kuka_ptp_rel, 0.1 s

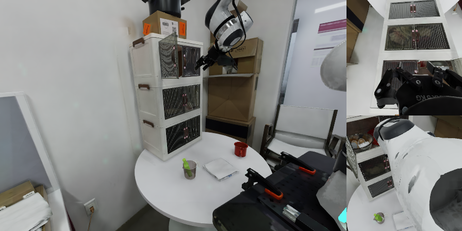R joints -52 4 48 -119 66 166 -78, 705 -82 622, 79 17 -58, -21 98 0, 80. Camera -5 477 594, 86 -42 -30, -46 -89 -6

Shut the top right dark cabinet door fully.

PTP_REL {A1 -0.14, A2 0.05, A3 0.16, A4 0.05, A5 -0.14, A6 0.03, A7 0.10}
GRIP(80.1)
